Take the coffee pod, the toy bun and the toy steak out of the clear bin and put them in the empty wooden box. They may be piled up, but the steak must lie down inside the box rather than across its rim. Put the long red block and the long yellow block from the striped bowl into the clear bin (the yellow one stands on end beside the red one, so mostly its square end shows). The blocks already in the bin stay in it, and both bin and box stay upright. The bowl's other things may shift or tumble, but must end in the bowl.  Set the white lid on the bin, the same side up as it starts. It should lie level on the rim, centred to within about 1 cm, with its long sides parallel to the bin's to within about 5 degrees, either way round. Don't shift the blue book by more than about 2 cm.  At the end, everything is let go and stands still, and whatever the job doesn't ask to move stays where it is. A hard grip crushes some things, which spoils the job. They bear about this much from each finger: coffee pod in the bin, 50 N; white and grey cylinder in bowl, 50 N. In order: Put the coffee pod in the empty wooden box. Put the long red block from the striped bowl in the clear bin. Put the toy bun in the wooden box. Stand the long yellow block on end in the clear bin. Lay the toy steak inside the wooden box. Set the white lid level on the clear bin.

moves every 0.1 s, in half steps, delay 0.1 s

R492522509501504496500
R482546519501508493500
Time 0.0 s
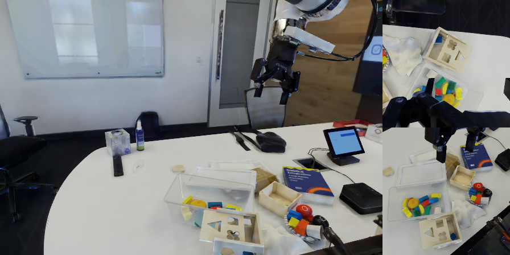C521 R558541410481593469407473475087e634456332

R462588536504518484500
R451622550505524477500
R440650561505528472500
R434664567504530470500
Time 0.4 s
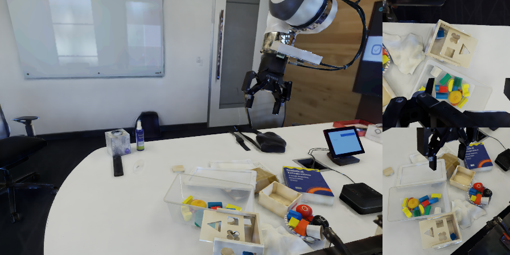C521 R553553414484595472404479482087e630457338

R429666573504532467476
R426664579505534469476
R426664579505534469478
R427668574505534469488
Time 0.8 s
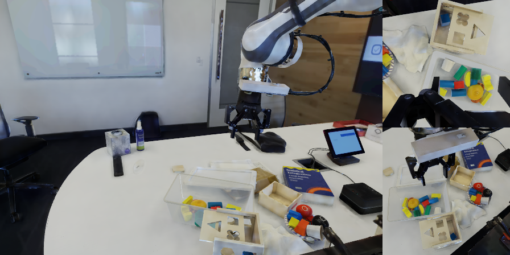C521 R545578422495597476400494498072e619462355

R440674564505536469500
R451680559507536467500
R468684544507538467500
R479686536508536466500
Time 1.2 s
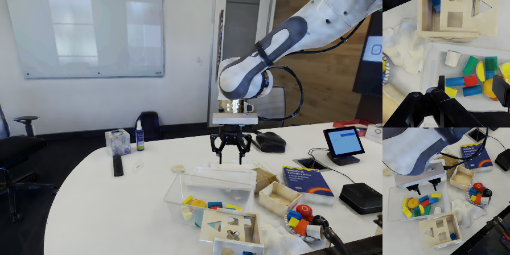C521 R538604428506597477402510515063e606474371

R493678521510534467500
R503670514510532470500
R507636510510526476500
R510604510508520480500
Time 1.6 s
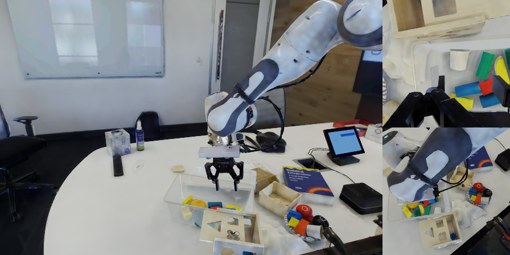C521 R538631427517596477408524532063e594489380

R504558516507512487500
R499524518507508493500
R496502521507504496500
R495494520506502497500
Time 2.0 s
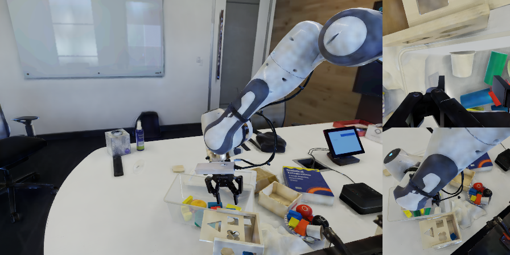C521 R539642427521595476412529538063e589497382

R497494517506500497500
R499496513506500497500
R503506508
R504516501
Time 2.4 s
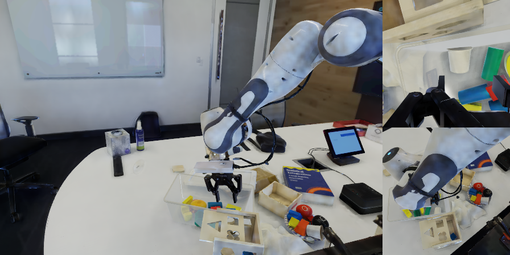C521 R539641428522595478413529539063e589497382

R506524497
R507532496
R506526497
R504518499
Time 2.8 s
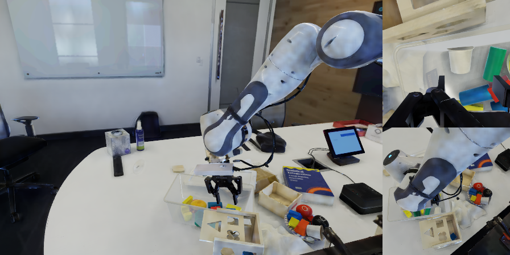C521 R540643428523595478413530539063e588498382

R501510501
R500504503
hold
hold
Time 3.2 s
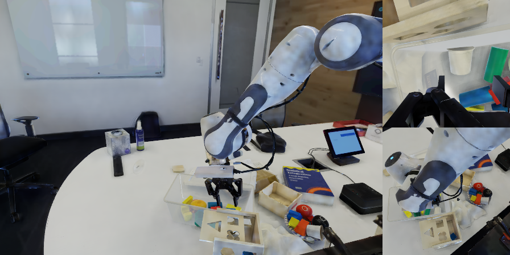C521 R540645428522595479413529539063e588499383

hold
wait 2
R507520493500498500500
R513540487499496501500
R518560481497494500500
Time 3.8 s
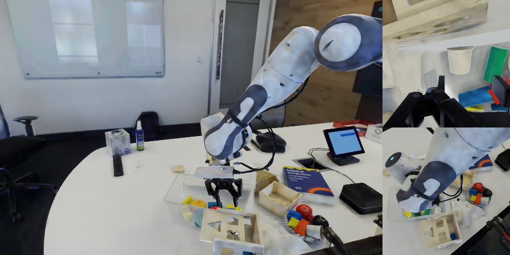C521 R540646428522595479413529539063e587500383

R522572477497492500500
R521570479496492501500
R518562481497494503500
R511538489
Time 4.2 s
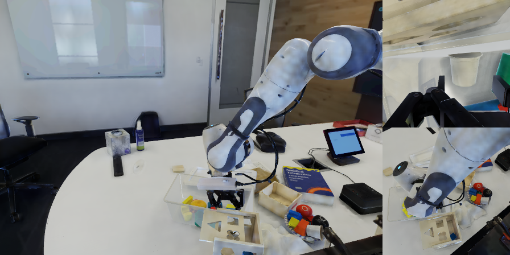C521 R543656425523595479412530538063e586504385

R507516496
hold
R501494501
R504500499
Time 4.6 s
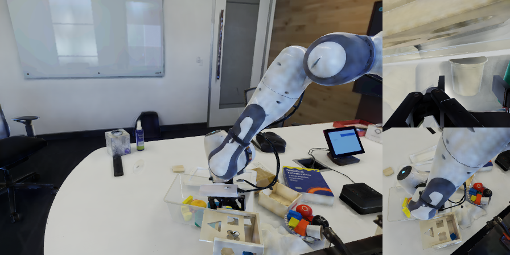C521 R544661424523595479412529538063e585507386

R504510496
R507518493
R510526490
R508524491
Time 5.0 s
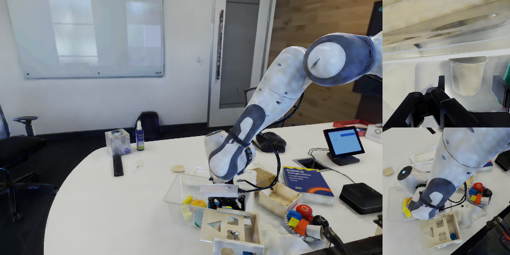C521 R544662424523595479411529536063e585508386

R507518493
R504510496500500500460
R501504496500500500460
R500502497500500500460
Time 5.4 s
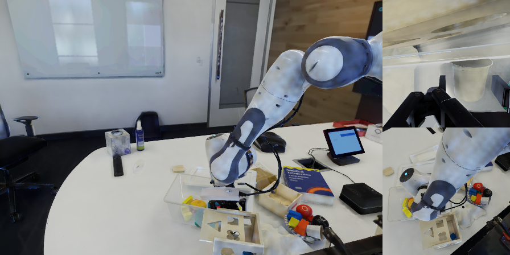C521 R545664423523595479411529536057e585509386

R500504497500500500460
R501504499500500500460
R501504499500500500460
R501504499499500501460
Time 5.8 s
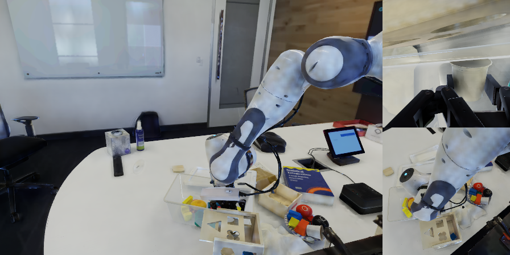C521 R545664423523595479411529536044e585509386

R501504499
R501504499
R501504499
R501504499
R501504499
R500504497
R499478499
R499454499
R487408510
R476364519
R475322520500504500490
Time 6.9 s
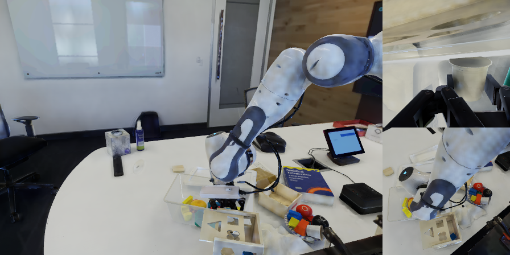C521 R544662424522595480411528536044e585508386

R479298516500508500490
R511294514503516503490
R544300512507524507490
R594334524510530507490
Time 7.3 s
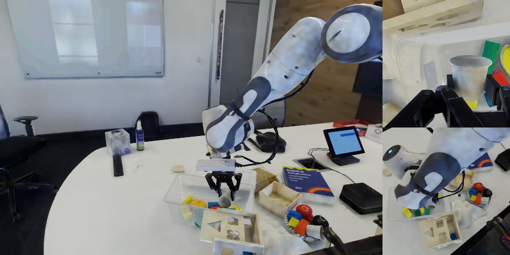C521 R540636432519597482411525539044e591493380

R631364535510532507490
R656406546511532508490
R662438555510530510490
R659468558510526510490
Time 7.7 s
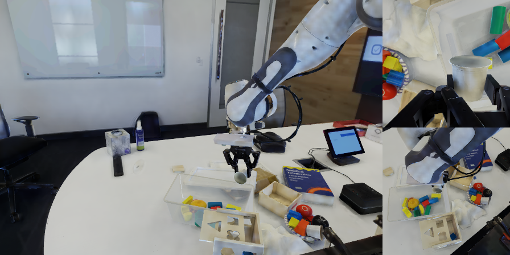C521 R557619441514598487417519553044e602479375

R653484561509524511490
R645510561510524513490
R638528562513524513490
R609560551514526514490
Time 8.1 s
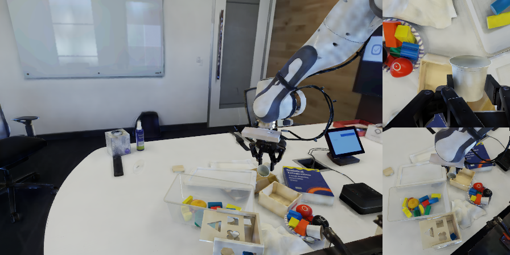C521 R580618452509599491423513562044e611475376

R584588543514526514490
R543594525511522511490
R516590513509516508490
R492556506503510506490
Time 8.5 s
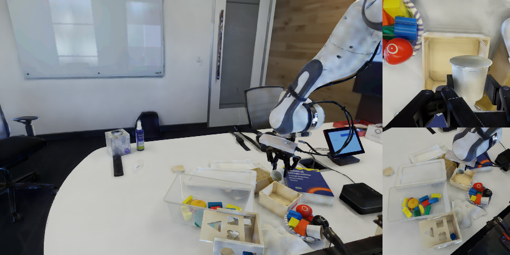C521 R598631460503600499432503573044e615479384

R480526503500506506490
R479500507500504506490
R480488512500504506490
R483496511
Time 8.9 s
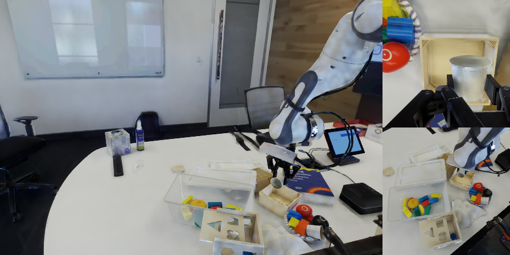C521 R599637459502600500434501575044e614483387

R483506509
R487516507
R489526506
R490522507
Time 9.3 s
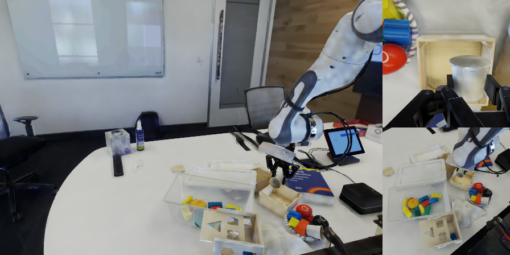C521 R598638459501600500434501575044e614484388

R490516507
R489508509
R489502509
R489500509
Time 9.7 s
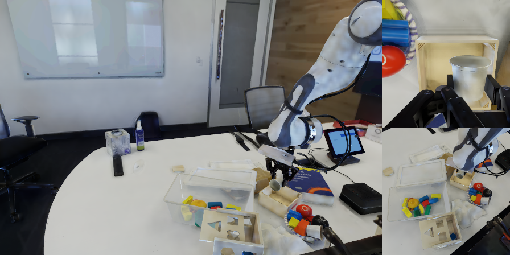C521 R598640459501600500434501575044e614486389

R490500507
R492500506
R496502504
hold
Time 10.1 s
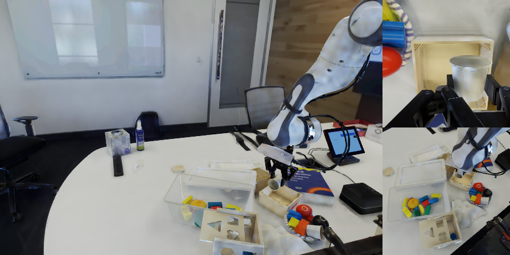C521 R597640460500600500435500576044e614486389

hold
hold
hold
R500498497
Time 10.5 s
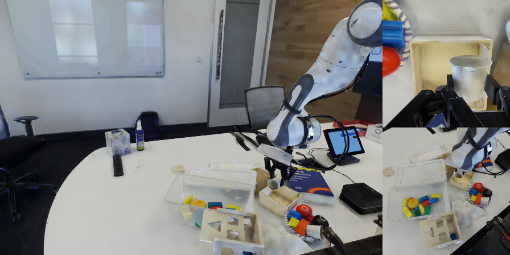C521 R597641461500600500435499576044e614486390

R500498497
hold
hold
hold
R503514497
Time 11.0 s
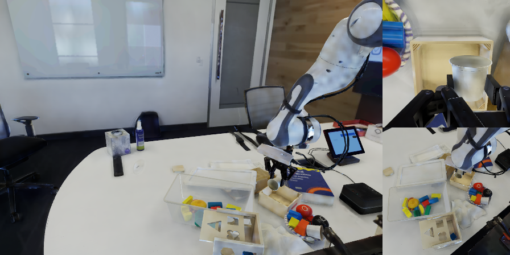C521 R597641460500600500435500576044e614487390

R506532497
R506550497
R506564500
R499568507
R493568510
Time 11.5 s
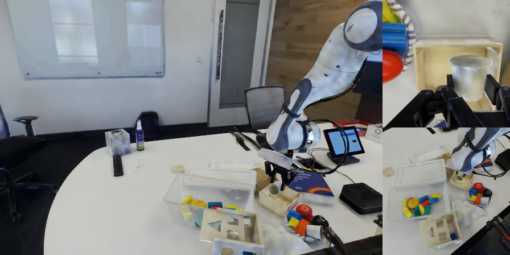C521 R598646458500600498435502576044e613490392

R489564511
R486560511
R490542513
R493526513
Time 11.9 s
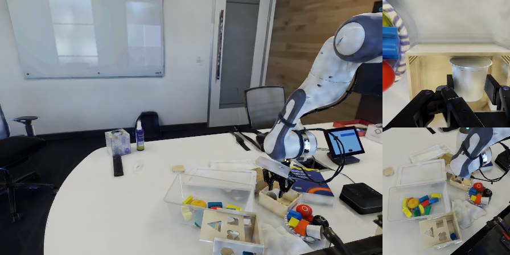C521 R596655458500600497435502576044e612496396

R496512513
R497504511
R499510510
R499520507
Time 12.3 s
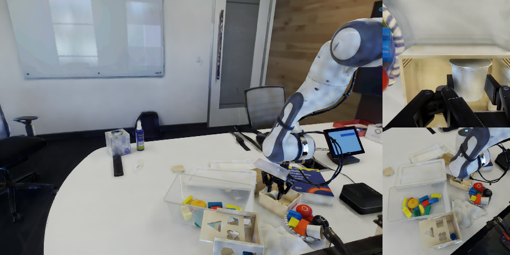C521 R596657459500600497435502576044e611498397

R500530506
R500536506
R500528506
R500520506
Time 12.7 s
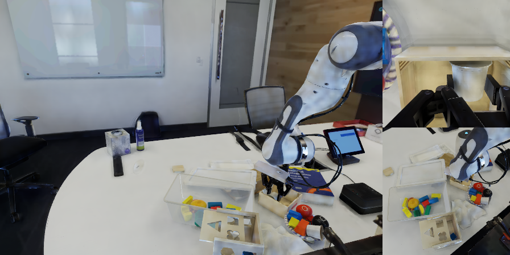C521 R596660459500600498435501576044e611500398

R500510506
R499504507
R499502507
R500502506
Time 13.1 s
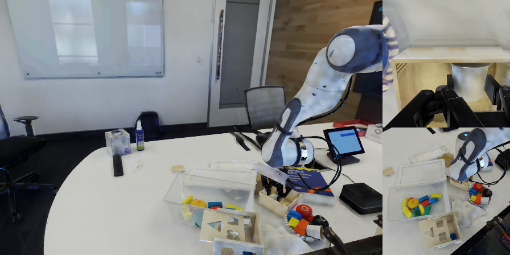C521 R596661459500600498435501576044e610502399

R500504503
hold
hold
hold
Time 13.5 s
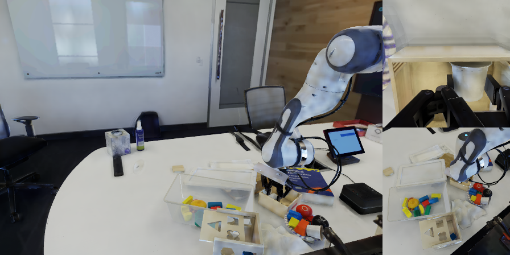C521 R596661460500600500435500576044e610502399

hold
R500498500500498500514
R500498500500498500511
R500498500500498500511
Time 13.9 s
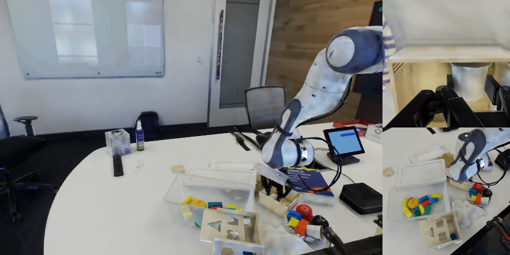C521 R596662460500600500434500575046e610502399

R500500500500500500506
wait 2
R503478491
R505456483
R505418483500488500500
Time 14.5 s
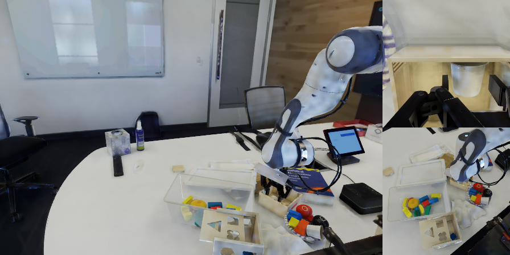C521 R596662460500600500434500575055e610502399

R507384479499476501500
R510370467497450503500
R515368453496428504500
R525384432496412504521
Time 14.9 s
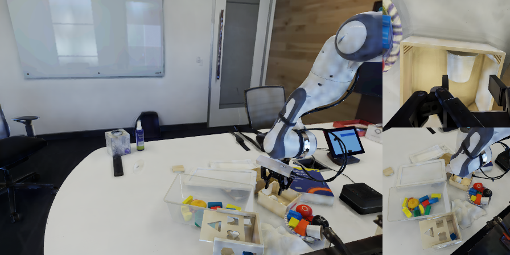C521 R595650461497600502424497565055e614493395

R536402415496406504521
R543424393496402504518
R545440379497400503510
R551458359497402503500
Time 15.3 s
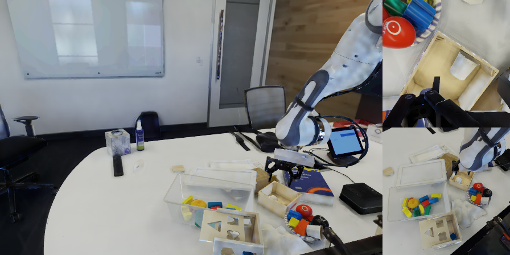C521 R597637453493600499403493524075e624482388

R555470347500402503500
R555484344501402504500
R555494344501402504500
R545506368501402504500
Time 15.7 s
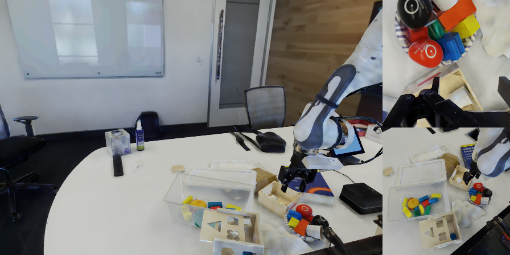C521 R603635434490599494404489475076e634475383

R538514392503404506500
R523518428504420504500
R515520453503434503500
R507514473501458501500
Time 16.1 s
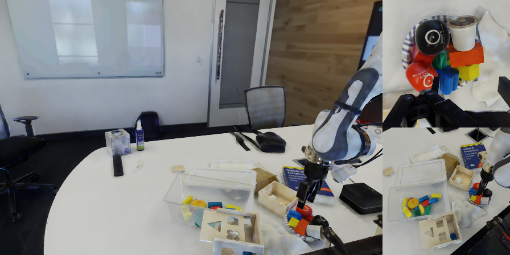C521 R608638419491599490425487436076e639474381

R504510484501476501500
R504506490500488500500
R506504491501492499500
R506512491
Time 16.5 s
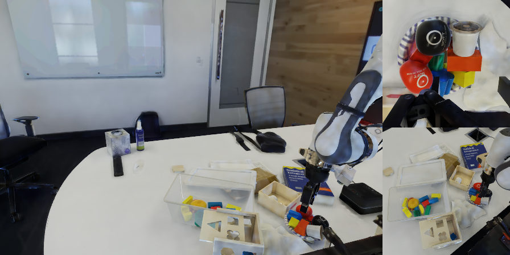C521 R608639418491599490433486427076e640474382

R504522490
R504530490
R501534490
R499528493
